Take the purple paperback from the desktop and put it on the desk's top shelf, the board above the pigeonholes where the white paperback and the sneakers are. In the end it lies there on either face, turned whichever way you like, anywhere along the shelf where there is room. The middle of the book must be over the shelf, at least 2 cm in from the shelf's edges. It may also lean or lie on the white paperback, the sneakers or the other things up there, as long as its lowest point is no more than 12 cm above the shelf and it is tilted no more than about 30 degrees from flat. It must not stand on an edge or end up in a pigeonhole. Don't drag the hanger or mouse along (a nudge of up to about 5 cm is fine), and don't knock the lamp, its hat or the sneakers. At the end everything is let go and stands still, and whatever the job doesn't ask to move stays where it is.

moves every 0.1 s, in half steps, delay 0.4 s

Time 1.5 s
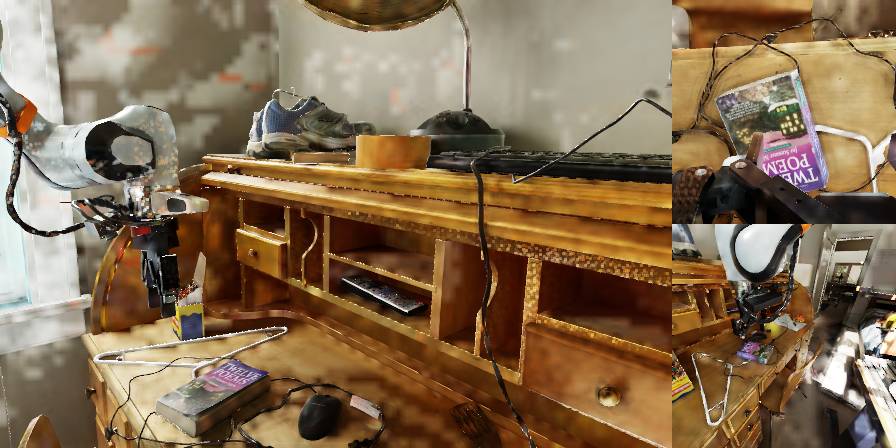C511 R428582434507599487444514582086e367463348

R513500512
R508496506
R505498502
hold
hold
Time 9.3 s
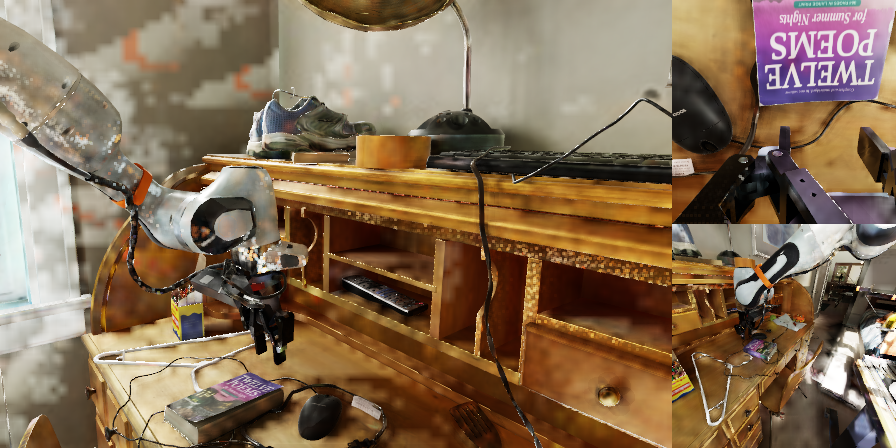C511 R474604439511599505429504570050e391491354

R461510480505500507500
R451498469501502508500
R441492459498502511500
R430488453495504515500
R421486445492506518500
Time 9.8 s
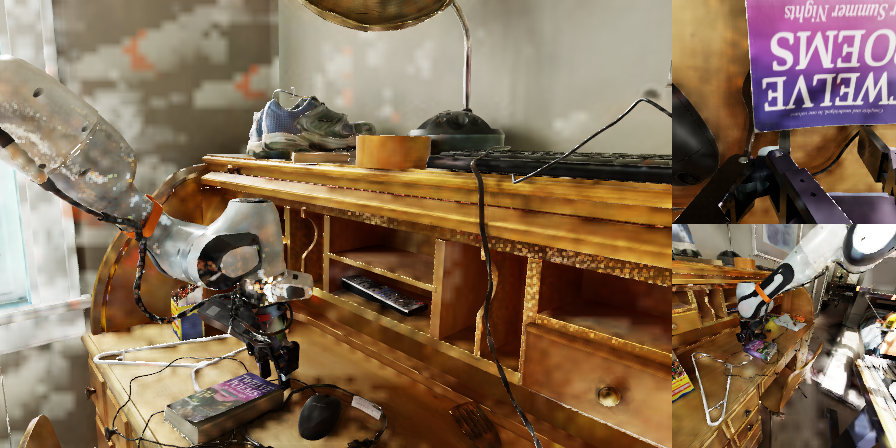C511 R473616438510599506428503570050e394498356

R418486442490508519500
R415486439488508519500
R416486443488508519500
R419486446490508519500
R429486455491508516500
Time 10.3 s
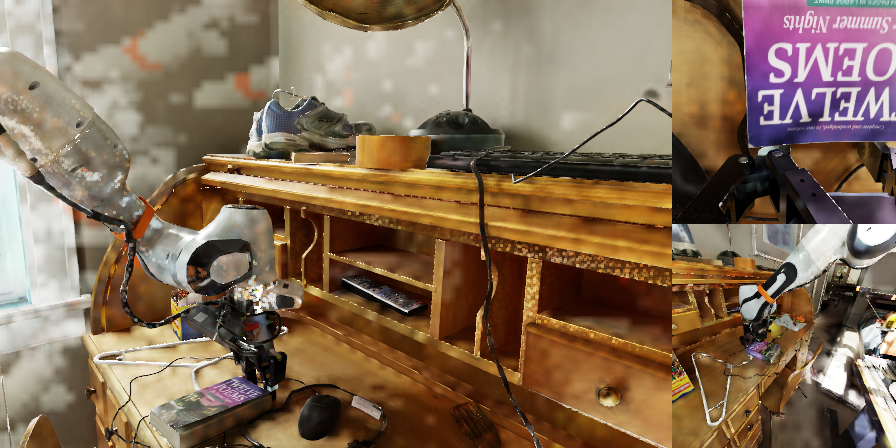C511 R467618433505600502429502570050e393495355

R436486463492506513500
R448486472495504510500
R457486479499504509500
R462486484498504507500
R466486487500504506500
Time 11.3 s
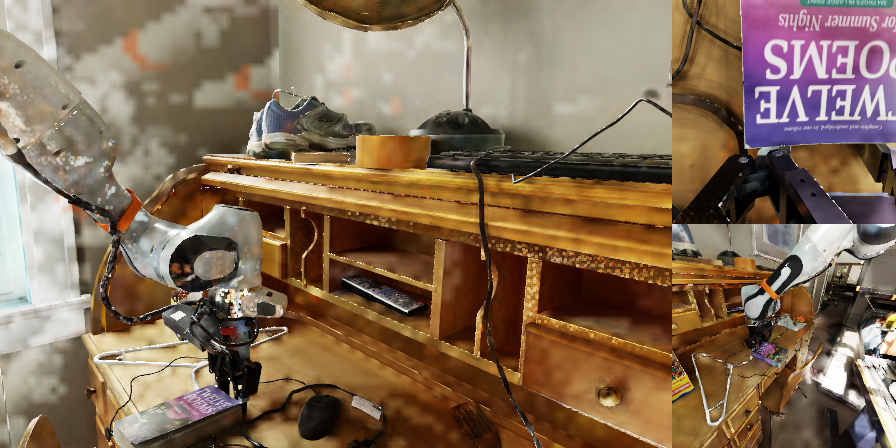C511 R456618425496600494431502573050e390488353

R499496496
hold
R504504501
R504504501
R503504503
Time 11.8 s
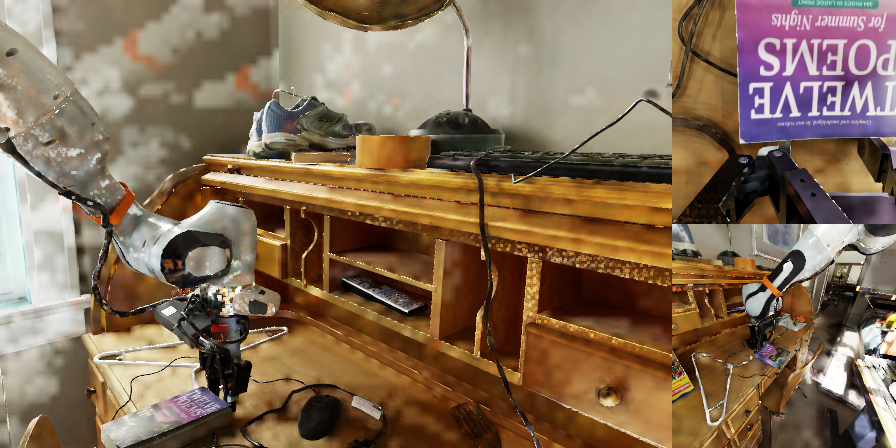C511 R452616423493600494432500573050e390486352

R503504503
R503504503
R503504503
R503504503
R503504503
R503504503
R503504503
R503504503
R503502503
R503502503
R503502503
R503502503
R503500503
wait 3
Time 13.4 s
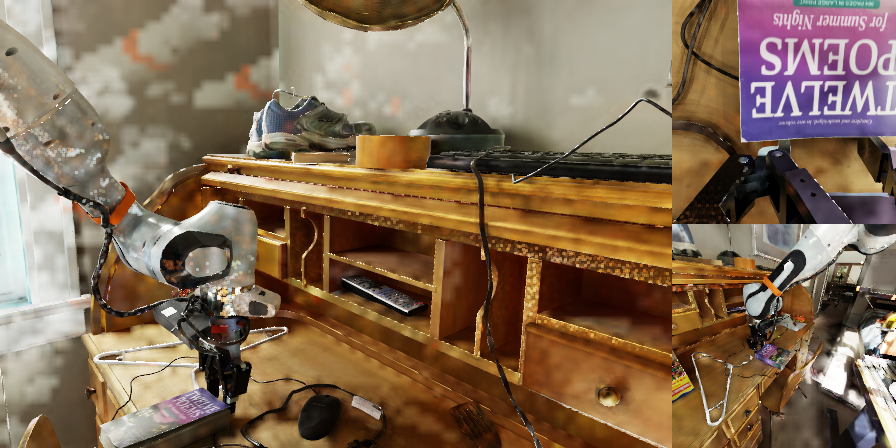C511 R452617423493600494432500573050e390486352

hold
R503498503
R506498506
R513482512
R519468517
R513446519497500497500
R507428519495500493500
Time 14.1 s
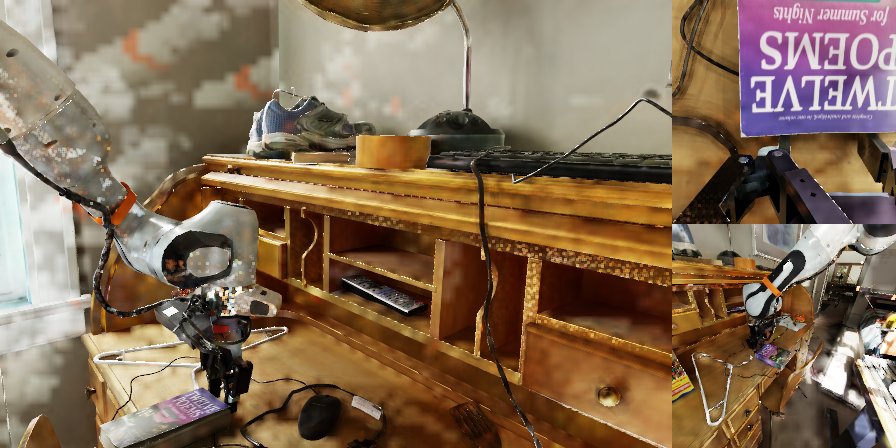C511 R453616424493600494432500573050e390486352

R472416512485500482508
R442406504475500473508
R404412494463502456518
R374422485455502446512
R361440469453498438520
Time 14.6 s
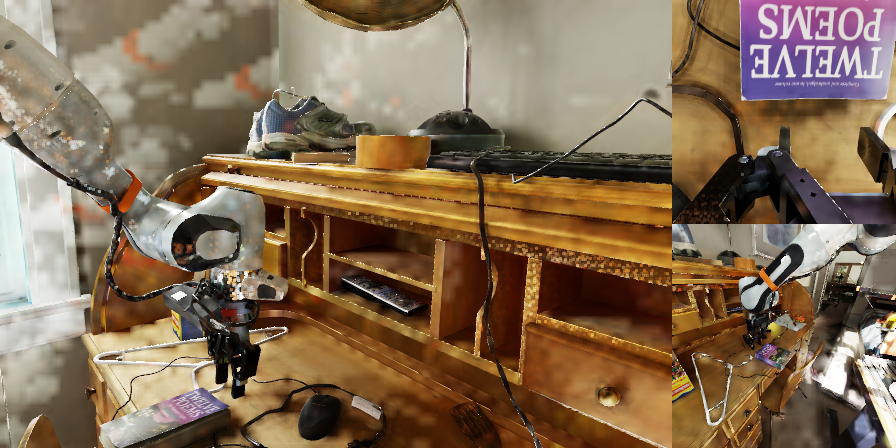C511 R455608428495600494431501573052e386484354

R363452455454492438511
R381478428461480438515
R399496407466468440507
R421520380473456448505
R433534365478448457500
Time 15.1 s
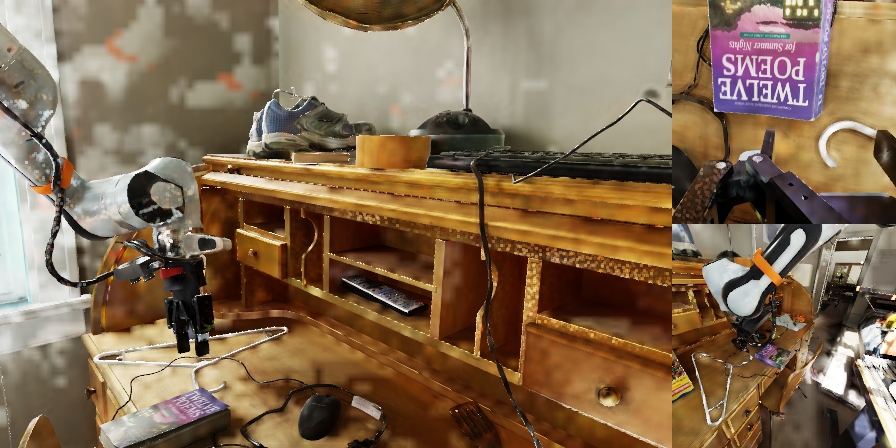C511 R433597431525591468435540564078e369475360

R445540369484446467500
R448540378489448474500
R458526405495460485500
R464512430499470492500
R475498460503482497500
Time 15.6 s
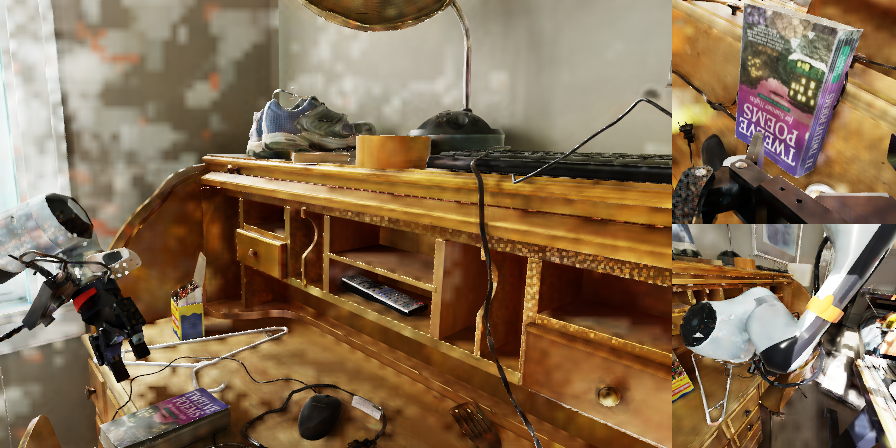C511 R417603416563568463441573534085e352469363

R486488478506490500500
R490486489507494502500
R492488490508494504500
R492490490508496504500
R492492488506496504500
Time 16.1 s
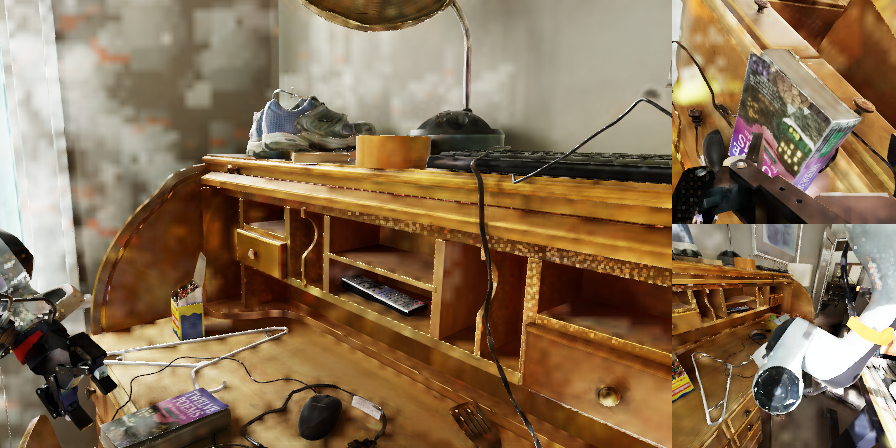C511 R412608404575560471443580519085e347467362

R492492490505498502500
R494494494
R495496498
hold
hold
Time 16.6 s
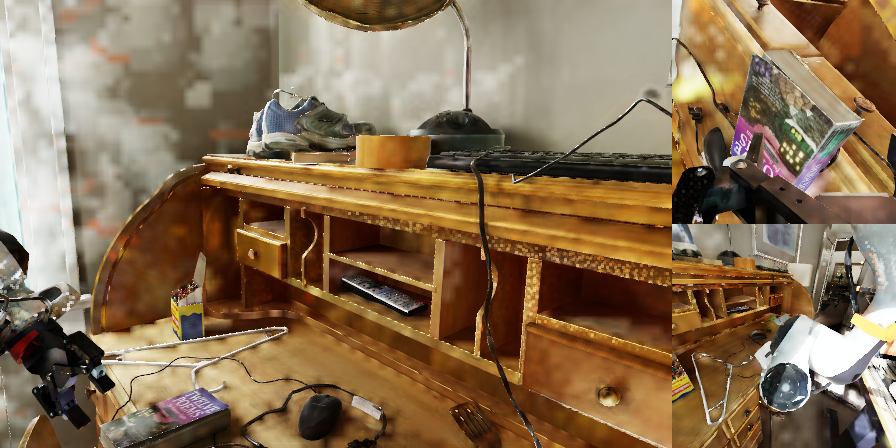C511 R412607403575561473442579519085e346465360

R503502501
R503504501
R503504503
R501504504
R501504504
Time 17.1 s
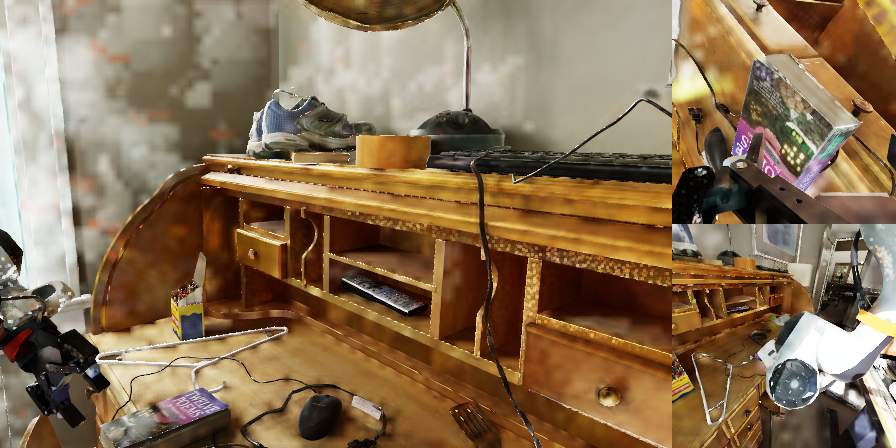C511 R411606403575561474442579520085e346464358

R501504504
R501504504
R501504504
R501504504
R501504504
R501504502
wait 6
R503504497
R509508495
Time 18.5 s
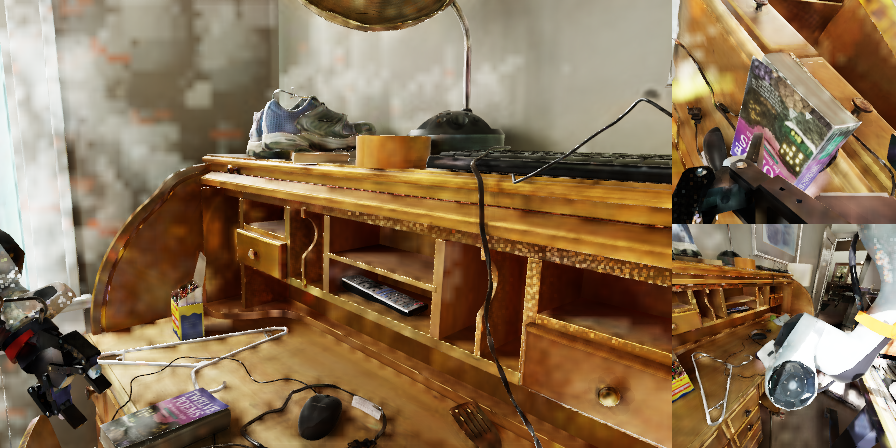C511 R411607403575561474442579520085e346465359

R521520488
R534532483
R546542481
R555550481
R552546484
R547542488
R535532492
R527524497
R517512500
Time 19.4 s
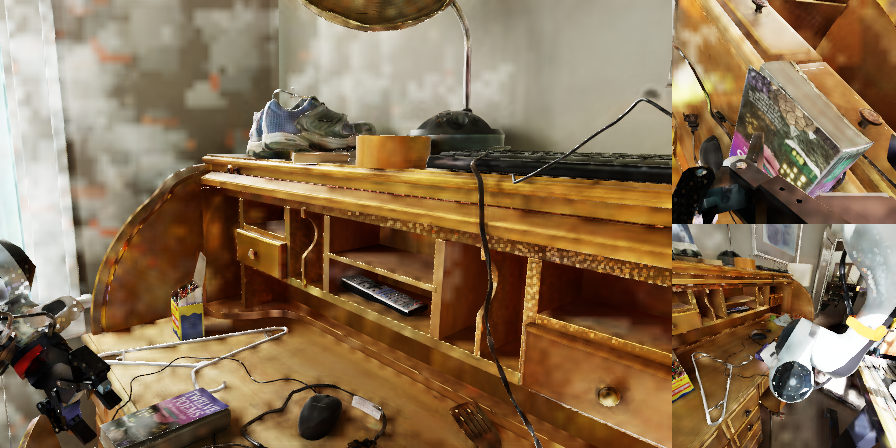C511 R418613399575561474443579520085e349468362

R513506500
R509496501501498502495
R504488501500498500495
R500480500499498496488
R498472501497500492492
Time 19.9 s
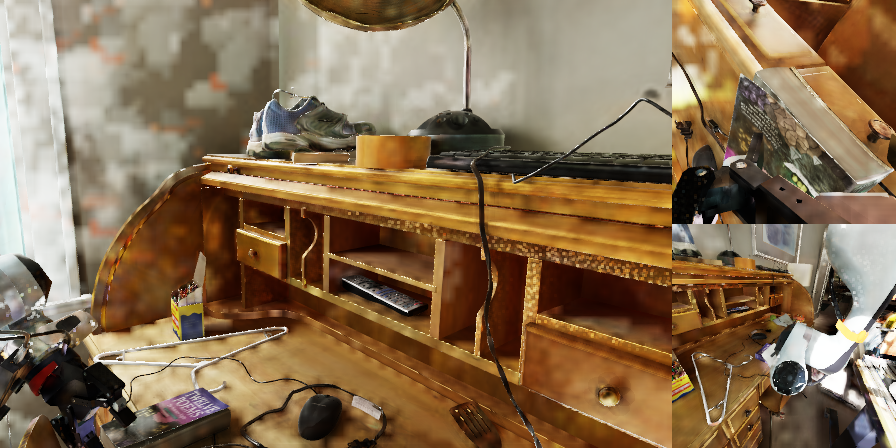C511 R422617398575561474443580520085e351472365

R494464502495500485477
R490456501492500477484
R487454500490500472462
R489454500489500470471
R492458496489502470460
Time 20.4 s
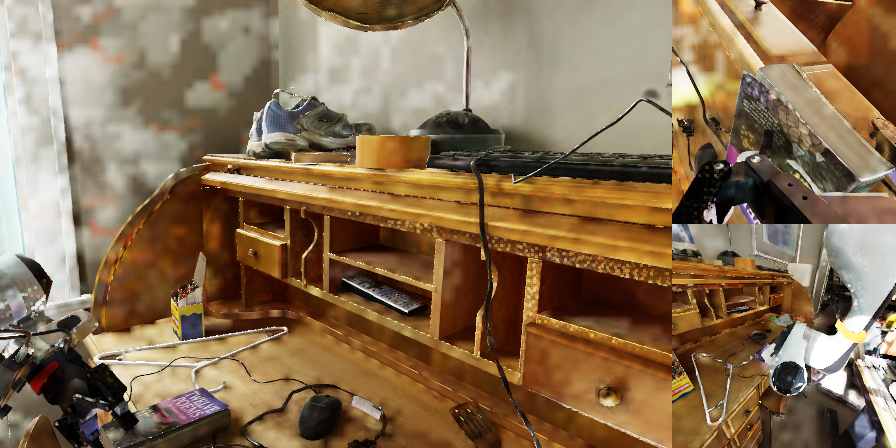C511 R423616398576559474444580519071e350472365

R496462495490502472460
R502462493491504476460
R502464495493504479467
R501464497492504484470
R499460496492504484472
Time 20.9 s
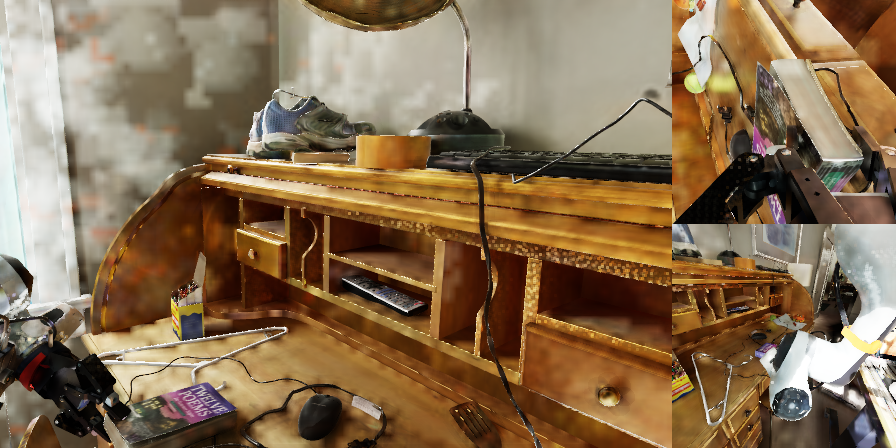C511 R421609399585545473458590514037e345472367

R497456497493504486474
R498448494493504486474
R497452492493504487474
R499458490495504491490
R499464490495506493490
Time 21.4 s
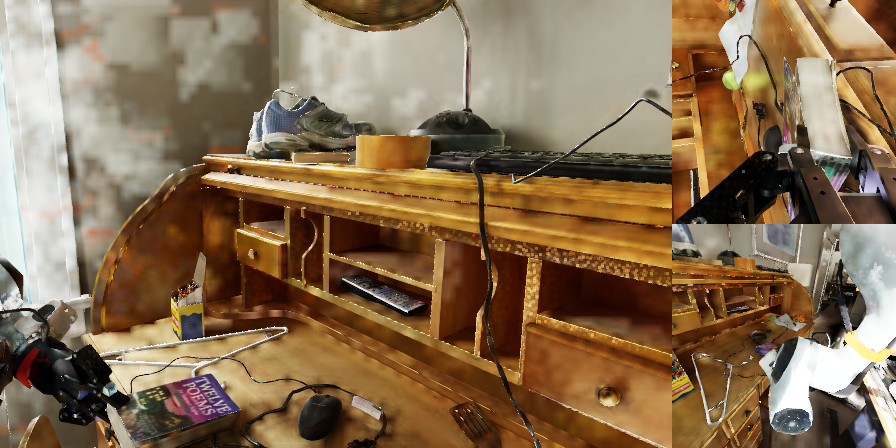C511 R422603399590532471470595510026e341473368

R499468490496506495490
R499472490497506497490
R499474490497506497490
R498474488497506497490
R497476491
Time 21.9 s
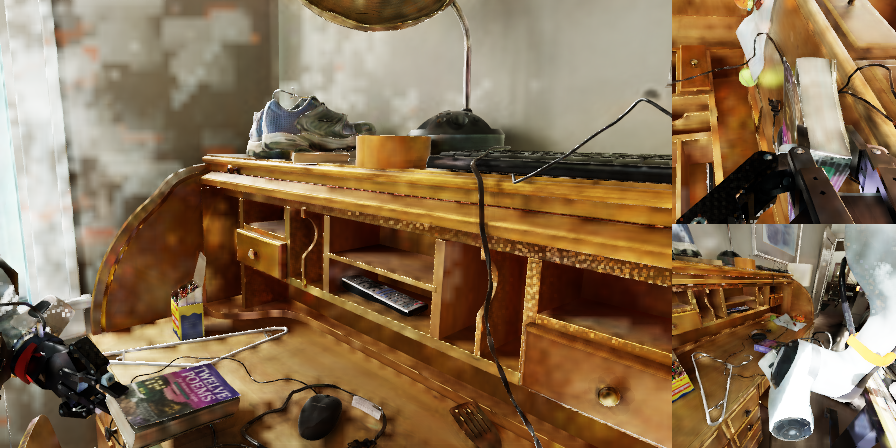C511 R422600400592527471474596509026e340473368

R498482494
R499488496
R501494496
R500500494
R500502494
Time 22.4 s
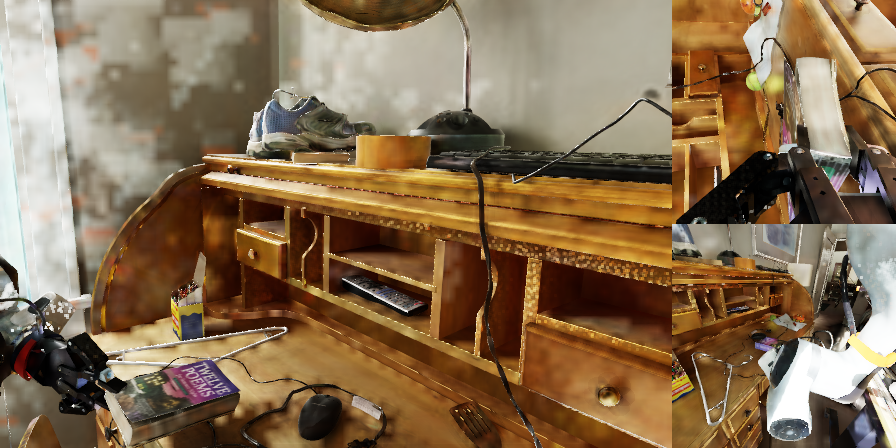C511 R422597399592525469476597508026e340473367

R499502496
hold
hold
hold
hold
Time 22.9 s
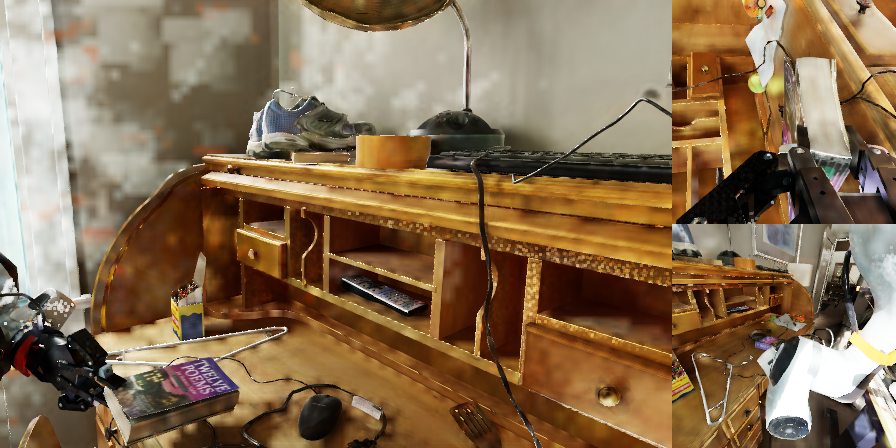C511 R422596398591525468476597508026e340472367

hold
R498492507502498499490
R496482514502496499490
R490454531501490497490
R487428547499484496490
R479386571498474494490
R475356590499468492490
R471340597499464492490
R469336598499464492490
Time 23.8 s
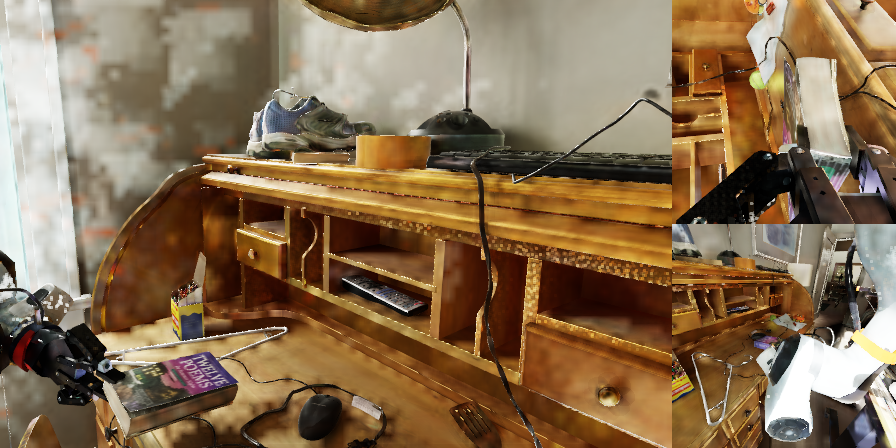C511 R420592402592525470476597508026e338469364

R470338595497464491490
R470340595497464491490
R470338602499462490490
R466336608498462488490
R465342616499462490490
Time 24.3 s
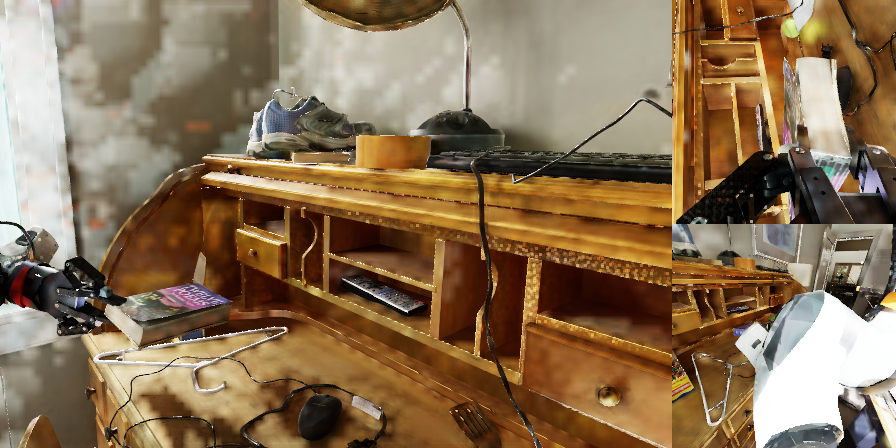C511 R415568418597521487479598504026e336459353

R467352627499464490490
R468366643499464492490
R469380658499462492490
R471390669499462492490
R471396676499464492490
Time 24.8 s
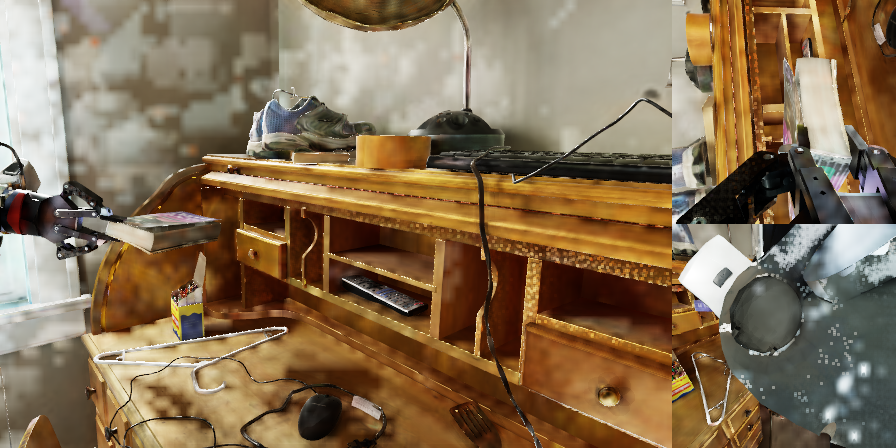C511 R410538436598516507484599500026e336450339

R471400680499464492490
R473406686501464491490
R478420678499468492490
R482430665499470492490
R487454636499476492490
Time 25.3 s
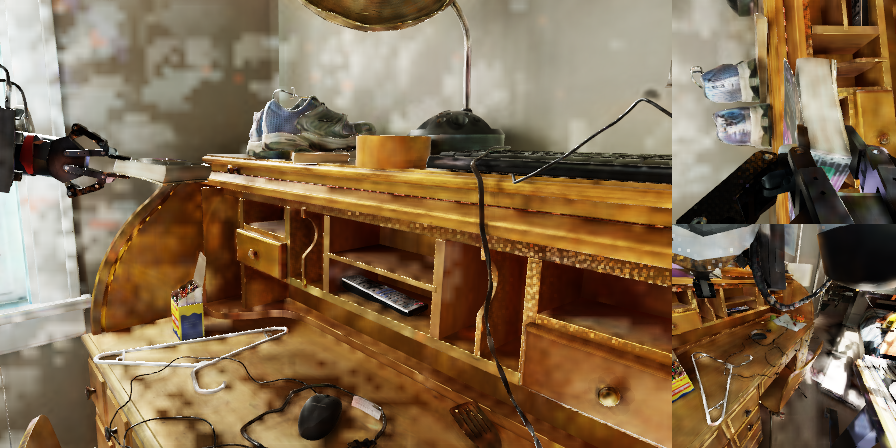C511 R404514460595513528487599497026e336449336

R490472610500482494490
R495492580498488494490
R496504561499490496490
R498510547499492496490
R498512541499492496490
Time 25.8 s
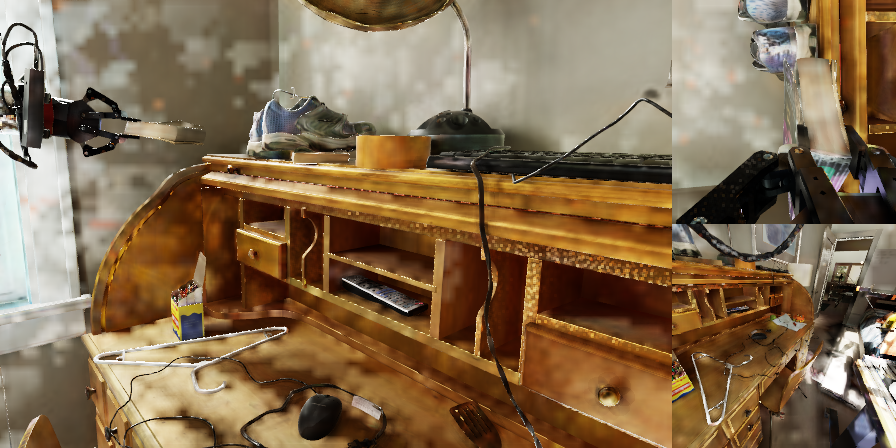C511 R399497483590510543490599497026e336451341

R497510539499492496490
R496510537499492496490
R499508532499494498490
R500506523
R500502513
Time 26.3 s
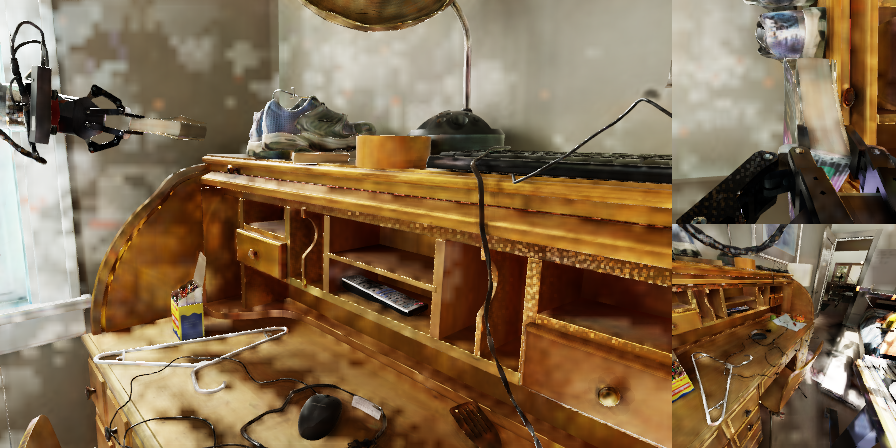C511 R399496487589510545491600496026e336453345

R499500504
hold
R499498496
R499498496
R499498496
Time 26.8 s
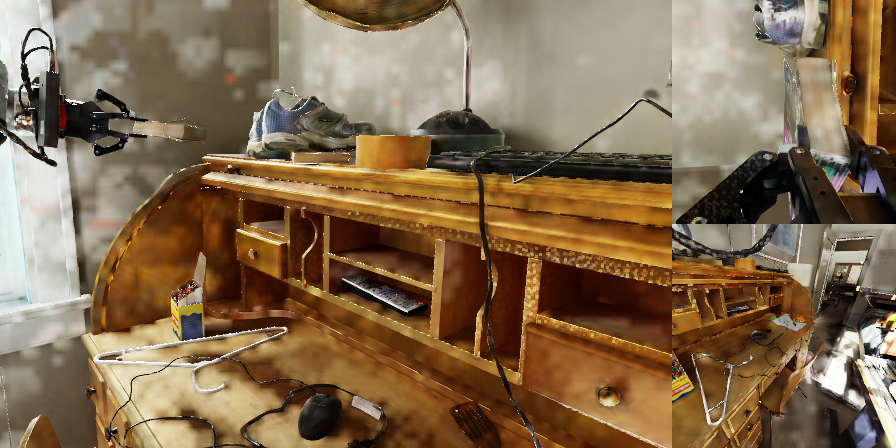C511 R399497492588509547492600496026e337455347

R499500496
R507500502
R513500508
R536504530
R554506551499502498490
R582512581501504497490
R601516604501506497490
R606522613501506497490
R602526614502506499490
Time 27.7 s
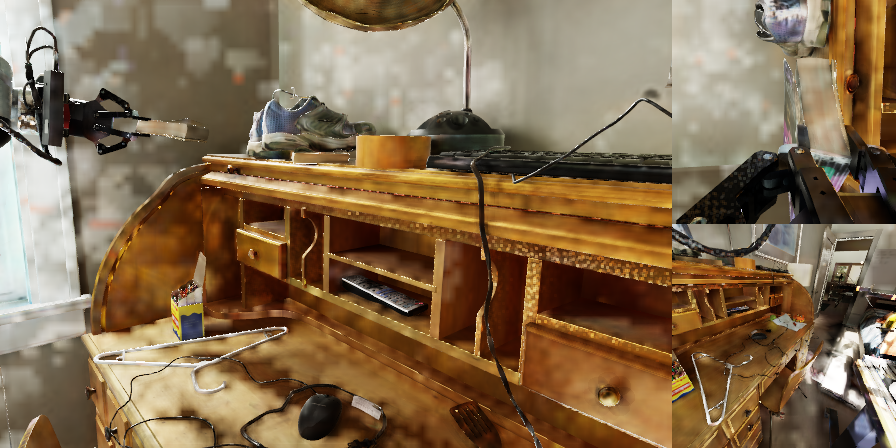C511 R402497494588509547492600496026e338457351

R586528605
R573528597
R552532579502502499490
R538534565
R521534548504502499490
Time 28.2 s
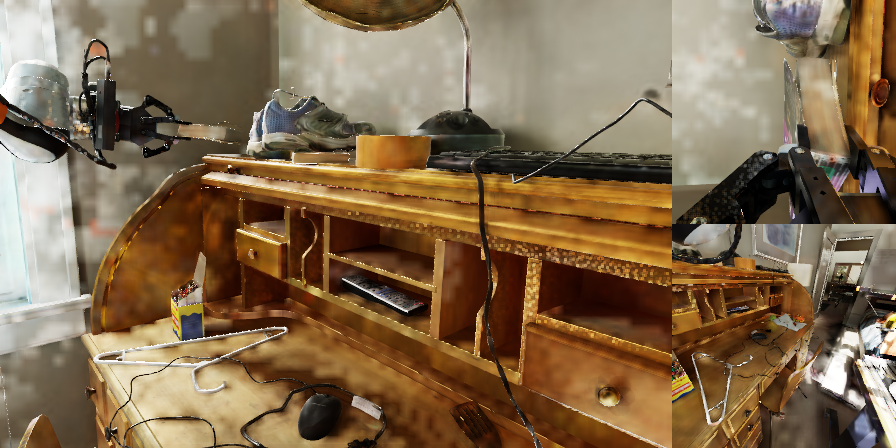C511 R420499507589507545494600496026e344468363

R508532533
R500524523
R495516517
R495508510
R496506508
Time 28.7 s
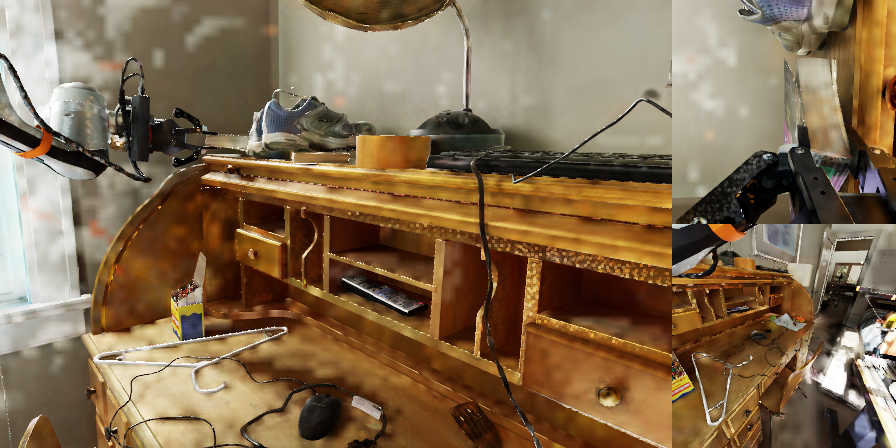C511 R430505518590506544496600496026e350484374

R498506505
R497508503
R497508503
R497506503
hold
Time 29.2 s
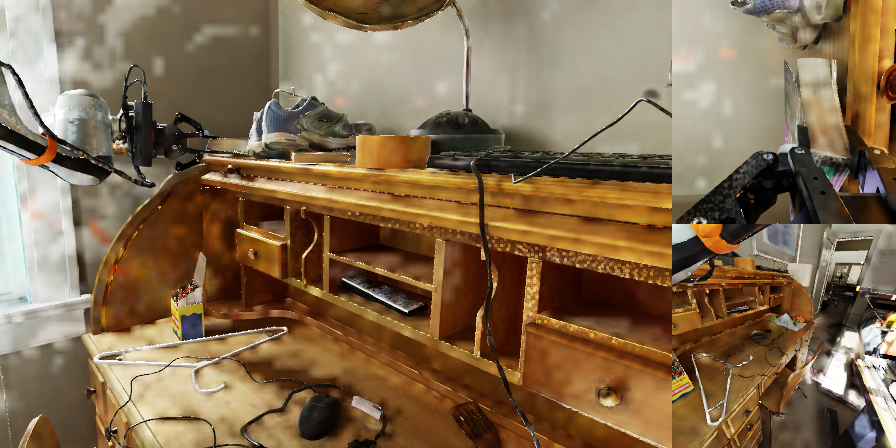C511 R430506520589505545496600497026e350487375

hold
hold
R499498496
R501498496
R501498496
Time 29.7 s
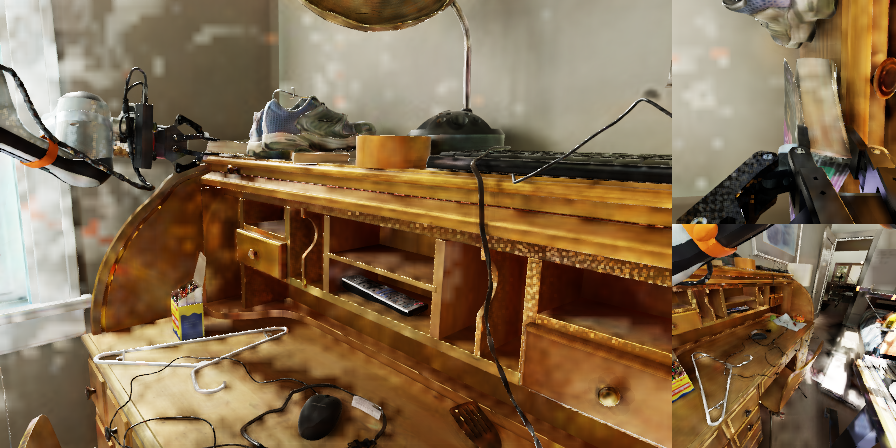C511 R429507520589506544494600498026e350488376

R501500496
hold
hold
hold
hold
hold
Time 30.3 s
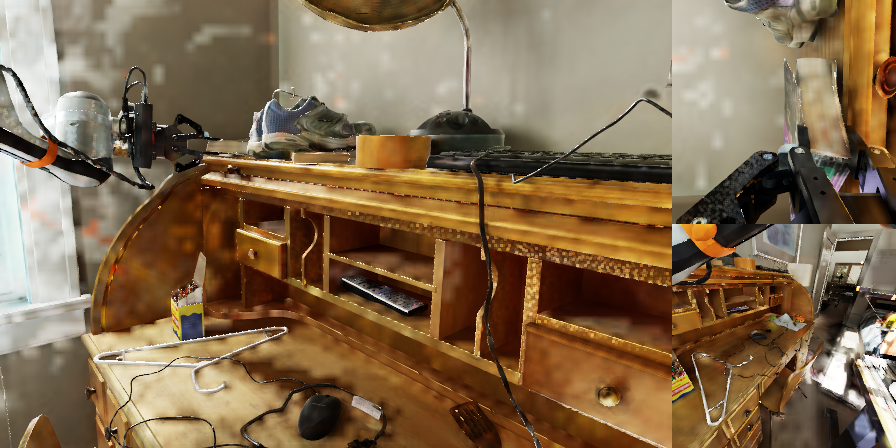C511 R429507521590506544495600497026e350488376

hold
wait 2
R497500499
R497500497
R497500497500500500514
R494500496500500500510
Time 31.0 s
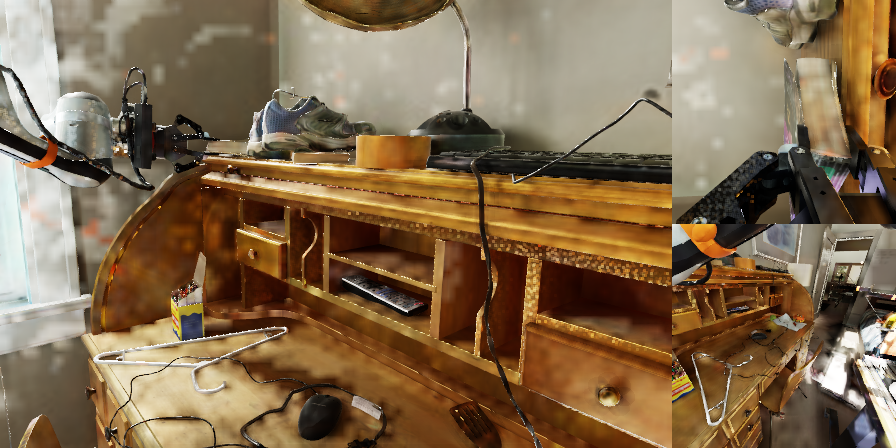C511 R429507520590506544495600497026e350488376

R491500493500500500526
R486502490500500500519
R467500480501498502523
R453496468501498502514
R432494452501498502519
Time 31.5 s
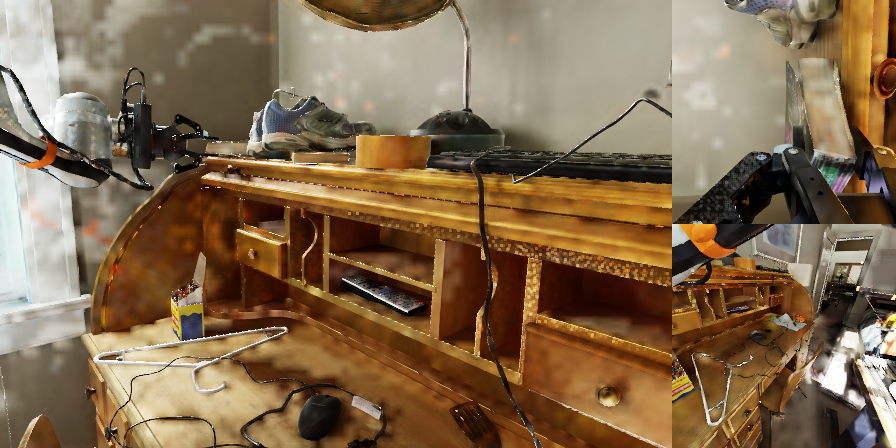C511 R429507520590505544496600497036e349488376

R418492438500498500514
R416494430500498500517
R419498427498498501510
R437502436498496501513
R453504445498496501505
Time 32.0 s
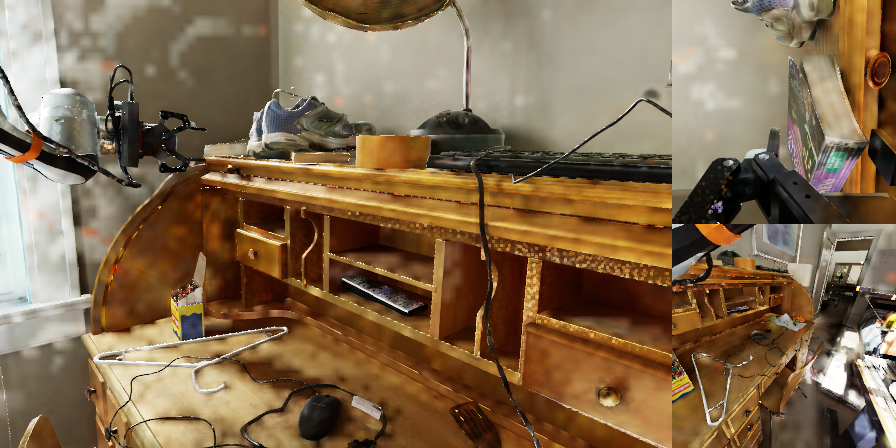C511 R421505517590505543496600498071e345481373

R473506461
R484506474
R491506486
R493504492
R492502496
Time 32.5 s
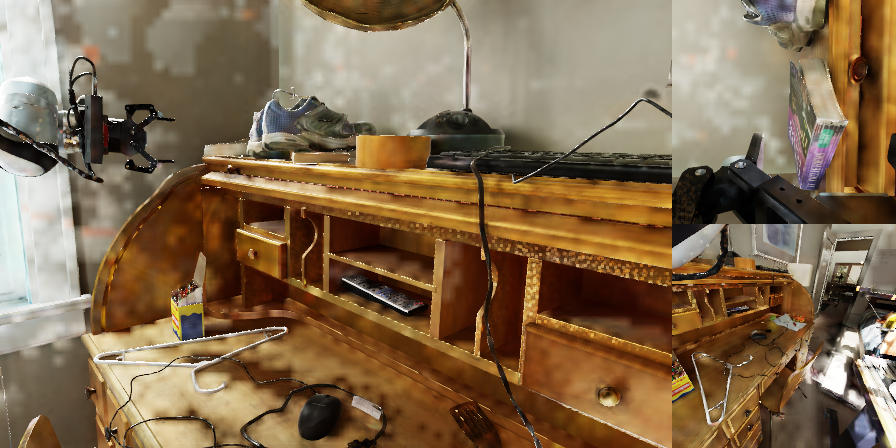C511 R410504508590505542495600497086e339471366

R491502499
R491502499
R492502501
R494500502
R497500503
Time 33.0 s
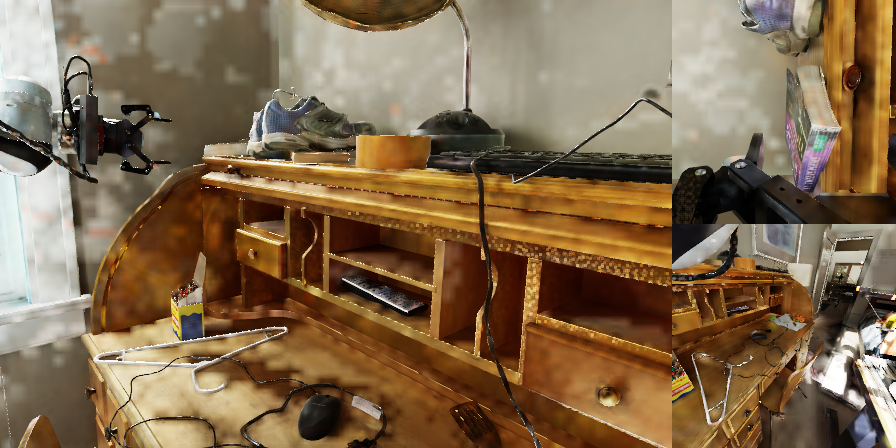C511 R410505506590505543495600497086e338468364

hold
R499502504
R501502504
R501502504
R503502503
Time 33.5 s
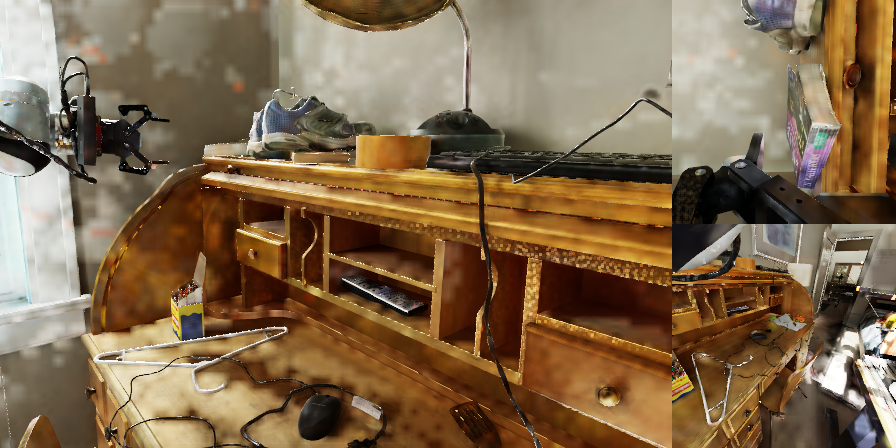C511 R409504505590505543496600497086e338468363

R503502503
hold
hold
hold
hold
hold
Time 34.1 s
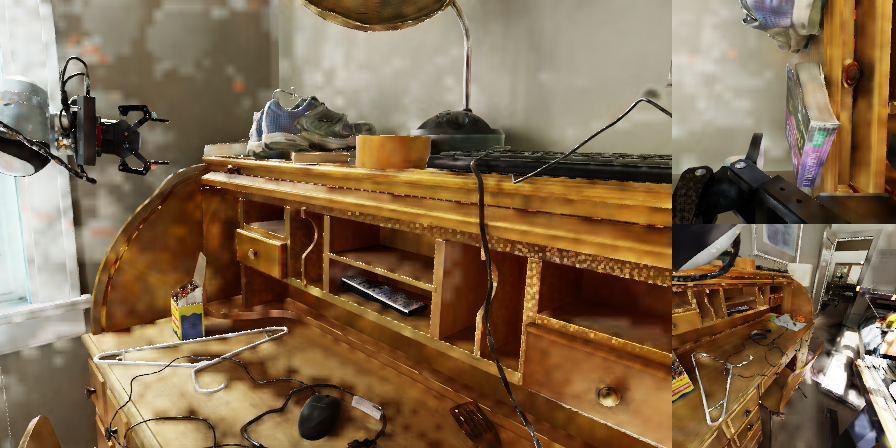C511 R409505506590505544495600497086e338468363

hold
hold
hold
hold
hold
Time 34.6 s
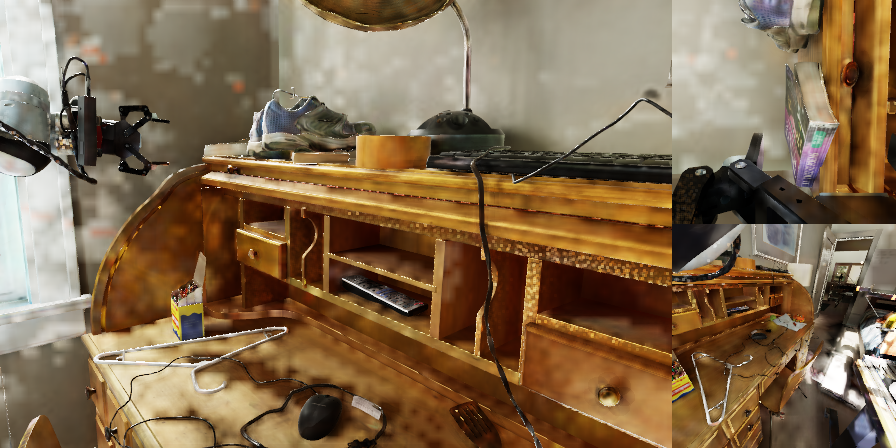C511 R409505506590505544495600497086e338468363

hold
hold
hold
hold
hold
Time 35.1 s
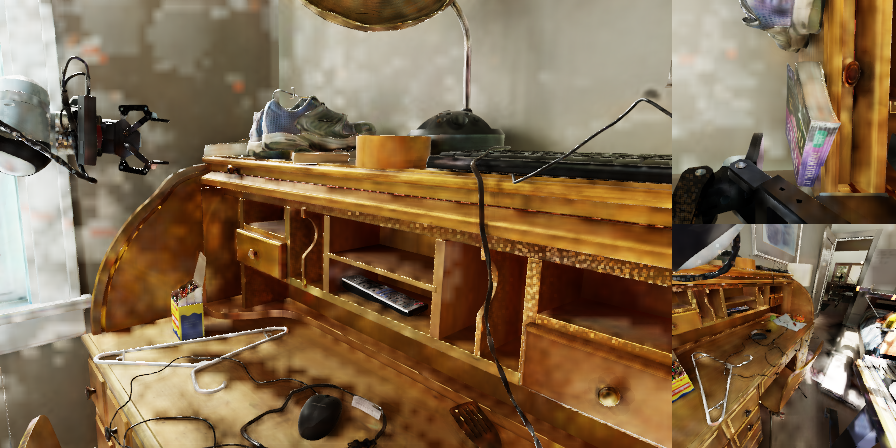C511 R409505506590505544495600497086e338468363

done
